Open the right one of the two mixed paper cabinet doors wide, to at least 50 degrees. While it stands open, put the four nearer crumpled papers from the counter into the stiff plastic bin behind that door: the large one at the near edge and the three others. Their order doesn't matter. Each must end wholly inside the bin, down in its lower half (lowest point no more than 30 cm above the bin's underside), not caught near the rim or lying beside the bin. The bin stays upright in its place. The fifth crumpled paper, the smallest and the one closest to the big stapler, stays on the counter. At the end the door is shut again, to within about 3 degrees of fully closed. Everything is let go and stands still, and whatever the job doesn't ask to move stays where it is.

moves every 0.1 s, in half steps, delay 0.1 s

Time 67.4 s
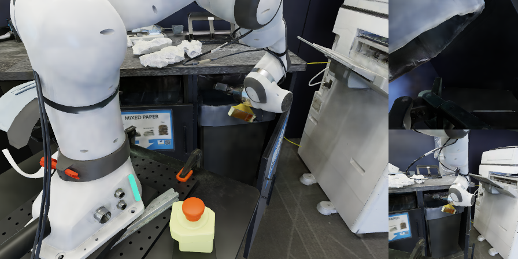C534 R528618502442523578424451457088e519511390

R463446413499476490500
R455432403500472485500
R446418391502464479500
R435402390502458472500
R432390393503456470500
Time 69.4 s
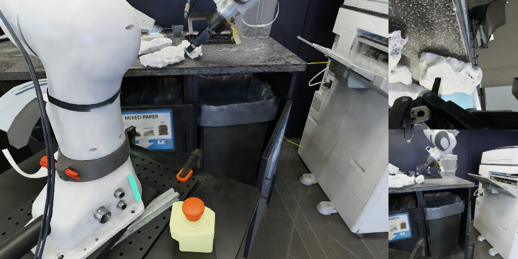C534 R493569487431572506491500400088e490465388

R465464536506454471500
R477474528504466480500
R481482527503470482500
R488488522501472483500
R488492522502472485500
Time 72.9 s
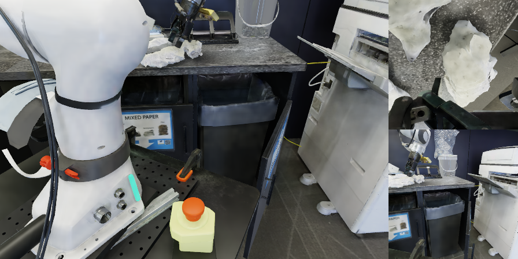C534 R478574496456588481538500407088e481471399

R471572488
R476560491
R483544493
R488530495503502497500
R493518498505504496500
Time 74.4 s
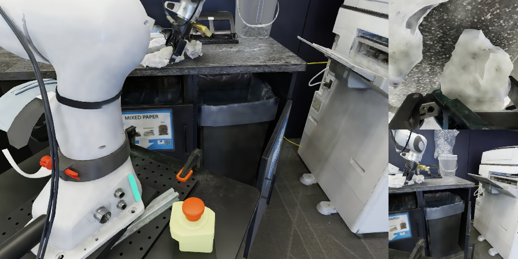C534 R473585494457589483537501407073e480472400

R499502496
hold
hold
hold
R508480491
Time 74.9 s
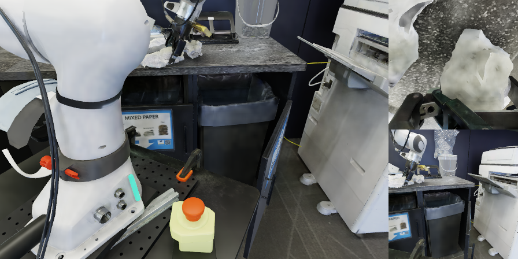C534 R473585494457589484537501407073e480471400

R516460483
R524442476
R529424470
R520432475
R511448480
R502468485
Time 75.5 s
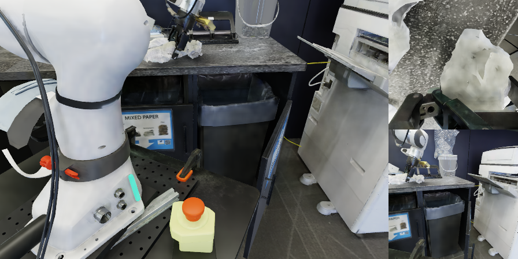C534 R477578491459590485536501407073e479467396

R499482490497498505490
R498486492497498505490
R499486496497498505490
R502486499
R501486502
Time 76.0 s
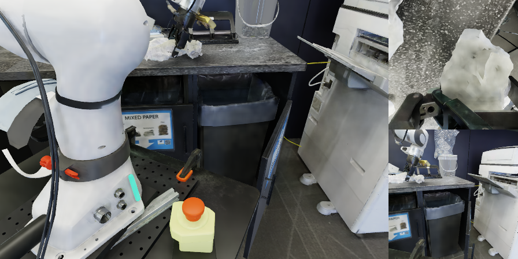C534 R477577489458589484537500407073e479465395

R502488506
R500492506
R498498507
R497502505
R499504502
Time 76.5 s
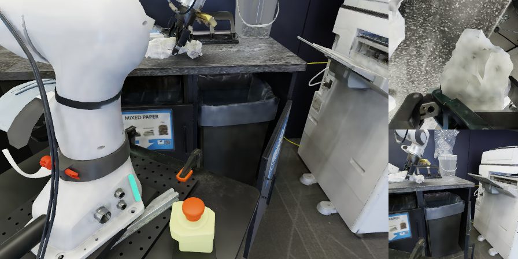C534 R477575489457589483537501407073e479465394

R501504502
R502506501
R502506501
R501506502
R501504502
R501504502
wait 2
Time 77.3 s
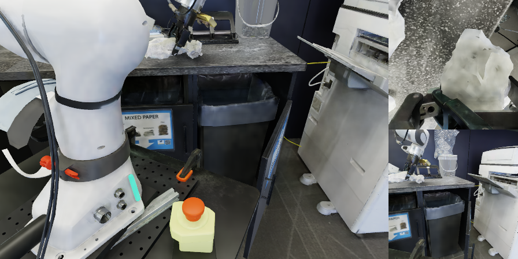C534 R477575489457589483537501407073e480465394

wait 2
R521500479501506504490
R541500458503512510490
R558500438502518514490
R548498439504514511490
R550506437504516511490
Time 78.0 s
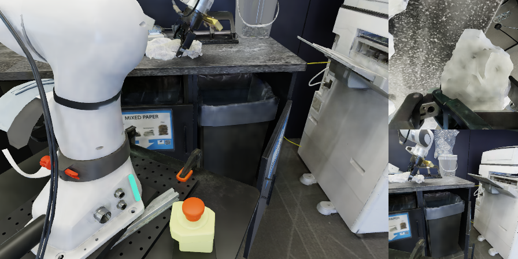C534 R483576486452587486532502405073e483465393

R545516436504516513490
R548526433504520513490
R539522444505516509490
R543532449505518509490
R545540457505520509490
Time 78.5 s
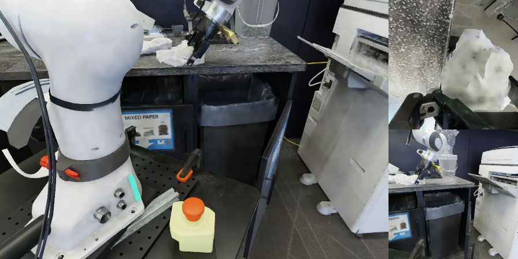C534 R494581476442581492520504402073e489465389

R552552457504522511490
R542546466505518509490
R546556471503520510490
R547564477504524511490
R554572477502526512490
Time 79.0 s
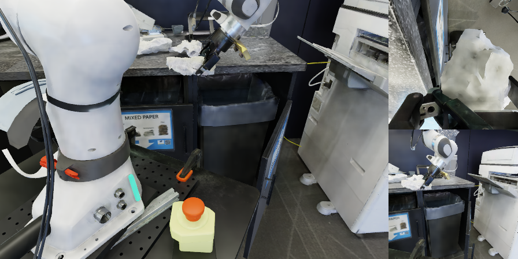C534 R502587470435576498509505401073e495467387

R543558485503520510490
R547562490502522512490
R552566499502526512490
R555568502502526514490e560560496
R560576505499530517490e568574496
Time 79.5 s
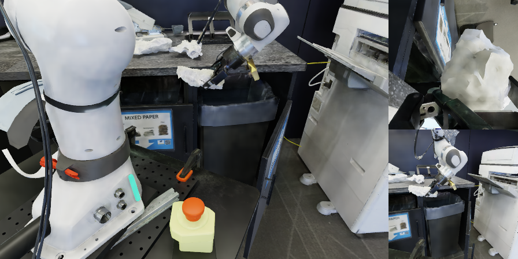C534 R511599466428569509492504400073e504476387

R562582512500536521490
R551568518500532519490
R548566527496534522490
R545564536493538525490
R542560550492540530490
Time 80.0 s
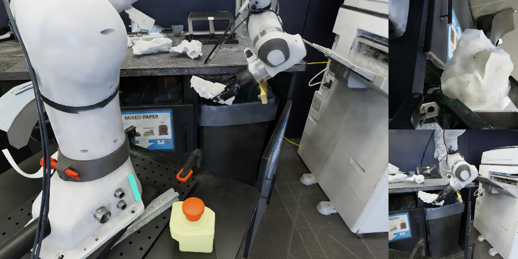C534 R521612468423560524471502404072e515490386

R540560557494542533490
R536552564494544535490
R534548571494544535490
R529536579492542536490
R523528587493542538490
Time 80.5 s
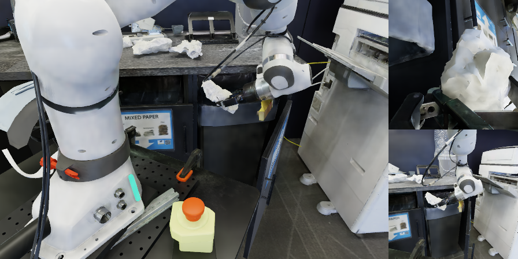C534 R528621478422545544447491416072e521507386

R517520595495540537490
R512516601495540537490
R508512602495540537490
R507510605494538535490
R506512582494530527490
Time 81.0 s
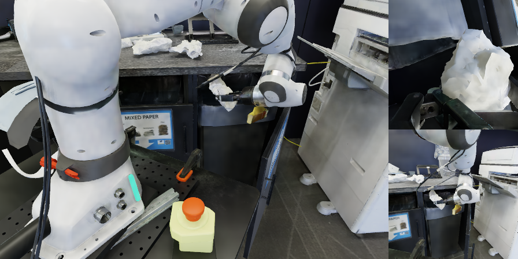C534 R529622496427527562432475431072e522521387

R505514584492530523490
R503516585492528521490
R499516584494526521490
R494518577493524517490
R495520566492520515490
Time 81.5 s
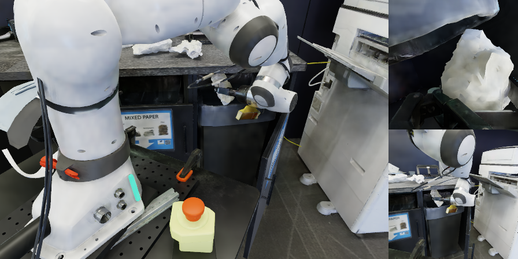C534 R529621510434516574427464442072e520530389

R496520556493516512490
R498520547493514511490
R499520538492512507490
R497520532491510505490
R495520531493508504490
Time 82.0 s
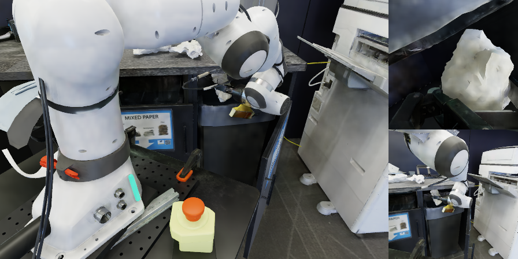C534 R529621517439511578425459448072e517535391

R493518531493508504490
R492520530493508504490
R491522526492506502490
R492522521492506502490
R493520517492504500516
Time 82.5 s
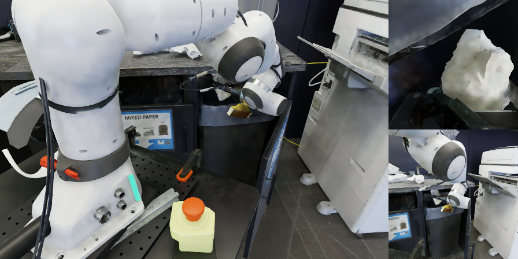C534 R529621520441509580425457450072e516538392

R492520515492504500516e482500518
R493520512492504500516e484498517
R490522509491502499508
R487520506491498497500
R489514504493498498500
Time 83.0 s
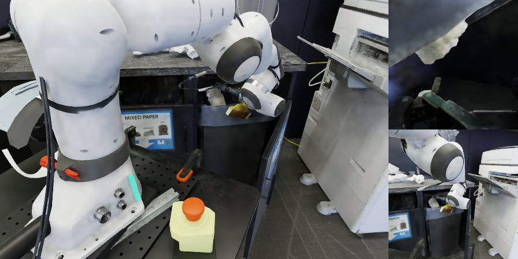C534 R529622522442509581425456452088e514539393

R497510503493500498500
R501506502
R504502499
hold
R501496498
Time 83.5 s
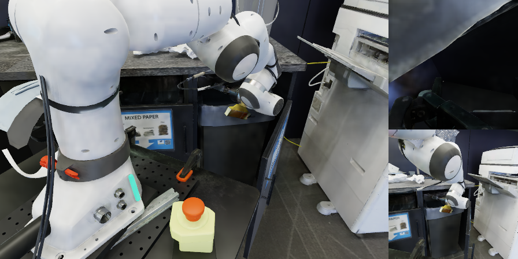C534 R529624522443512581424455453087e513539394

hold
R497498497
R495500497
R495502497
R495500497
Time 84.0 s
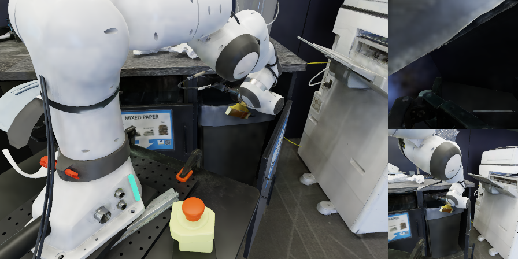C534 R529623522443512581424455453087e513538394

hold
hold
hold
hold
hold
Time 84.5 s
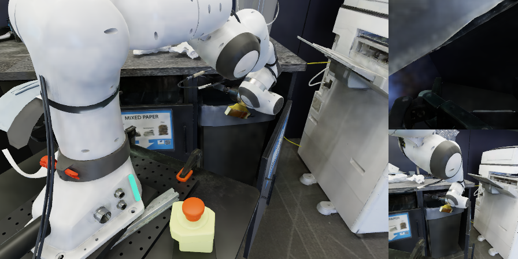C534 R528623522442512581424454453087e514537394

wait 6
R499492471503494495500
R499484442501490491500
R501476414501484489500
R498472419501484491500
R491464411501480489500
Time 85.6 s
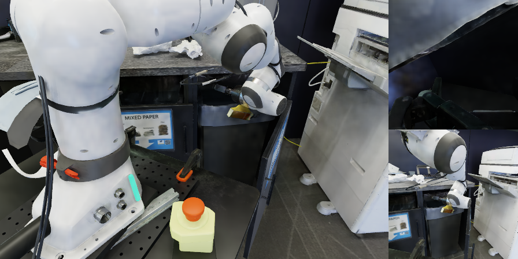C534 R530622515441514580423458451087e517531391

R481460405500478487500
R475458399498476488500
R474462414499480490500
R471448398500478485500
R465434379500474481500
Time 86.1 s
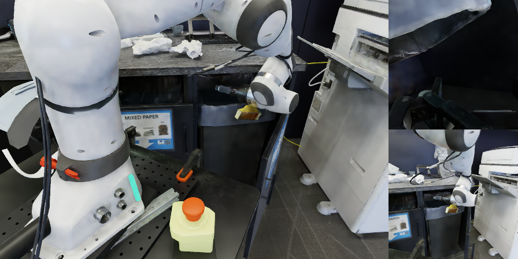C534 R531617501437519575424464445087e522515386

R459410368499470475500
R456388363498470471500
R461406399498476480500
R448390420497476476500
R439380437497472470500
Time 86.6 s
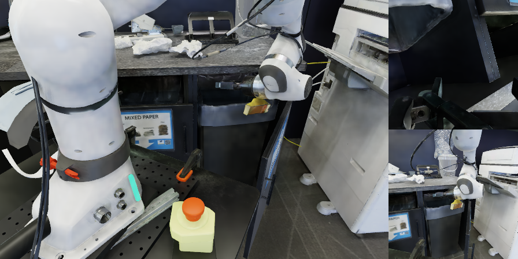C534 R528602482432528568427474437087e520492379

R429366472496468461500
R428356503495466456500
R428364545492466452500
R429376576489466451500
R439406586487470458500
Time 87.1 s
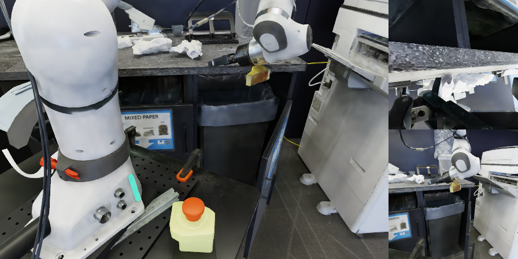C534 R517577484429545554436491424087e508471377

R452432588489474464500
R466452588491476469500
R486472569493484477500
R492480576491482478500
R491482580491482478500
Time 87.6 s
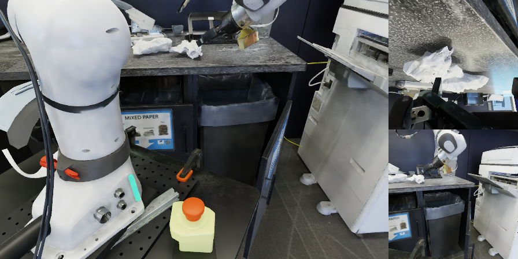C534 R508566496433561542446499416087e497464382

R491482586491482478500
R492486582492484481500
R494496575493484483500
R497502566493486485500
R499506559492488488500
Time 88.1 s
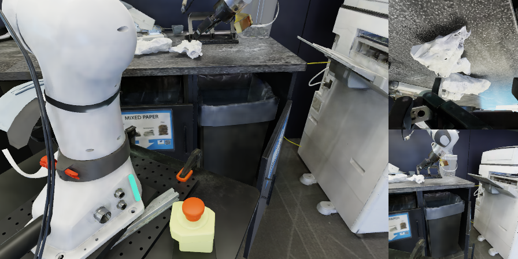C534 R504562506437570534455503411087e494466387

R499506552493488490500
R500504546491490492500
R500502540491490492500
R499502538492490494500
R499500536492492494500
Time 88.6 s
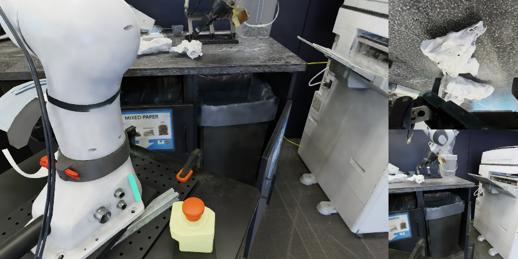C534 R503562511440574530460504409087e493469391

R498502534492492494500
R501504529493494496500
R501504523493496498500
R503506518493496498500
R505506515494498500500
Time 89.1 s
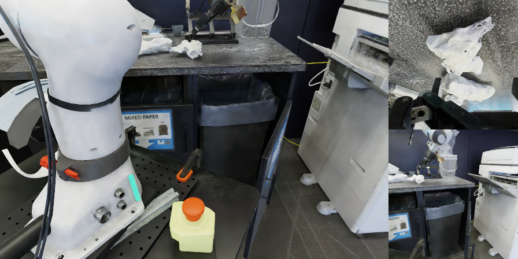C534 R503561514441576528463505407087e493471393

R503504516494498500500
R503504516494498500500
R503500518
R506494521
R510486518
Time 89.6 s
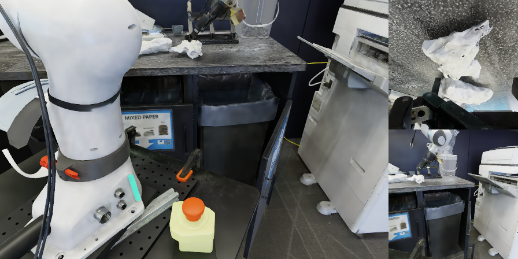C534 R502564514441577524464501407087e493473395

R510482512
R508486506
R504492501
hold
R496502495
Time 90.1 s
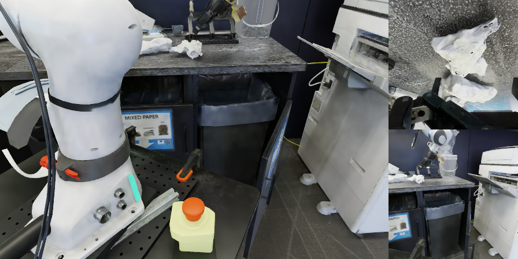C534 R503562516441577525463502407087e493475396

R496502495
R496502495
R496502495
R496502495
R497502497
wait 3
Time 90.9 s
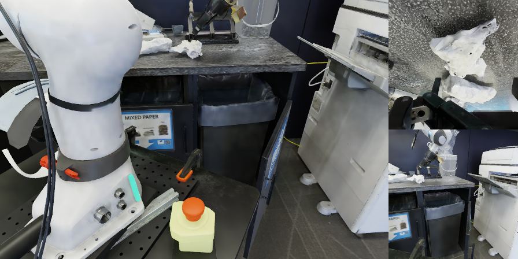C534 R503562516441577524463502407087e493475396

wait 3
R494520514501488498500
R488546529498478494500
R473566535499478496500
R462582541501484498500
R461588537502490501500
R467584535504494501500
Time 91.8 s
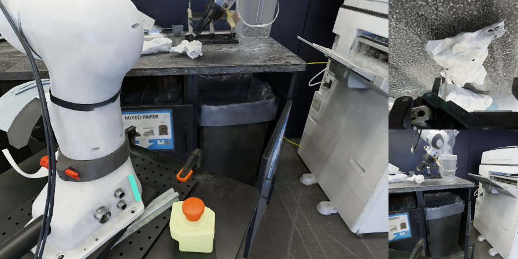C534 R496572518441579517472500404087e493480400

R477570534
R481556533
R486540529
R491534524
R497524524
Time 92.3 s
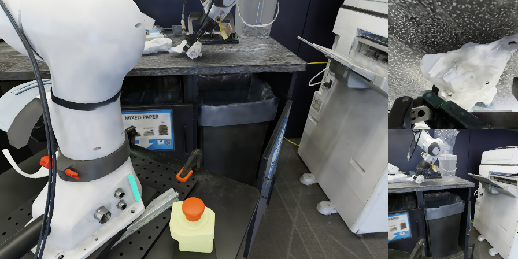C534 R491581520441579516473500404087e492485403

R503516522
R506512521
R506510521
R506508521506500498460
R506508521506500498460
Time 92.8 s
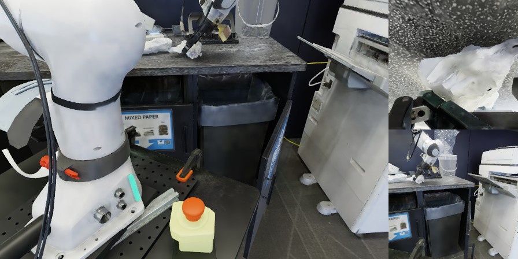C534 R491582520441579516473500404086e492486404

R504508520504500501460
R502508514502500501460
R501506510501500502460
R499508504500500500460
R498508501500500500460
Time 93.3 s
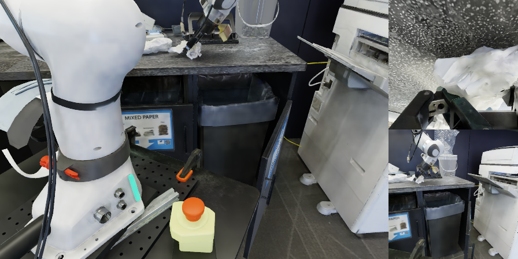C534 R492582522441579519473502404056e492487404

R498508499498500501460
R498508499498500501460
R498508499
R498508499
R498508499
R498508499
R502488487
R504468474
R509448462
R512428450
R508434450
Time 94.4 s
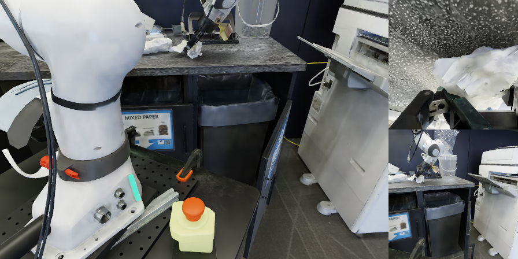C534 R494580523442579520472504404055e492486404

R499446450
R490464455
R486478460495498504490
R486484467
R488490474
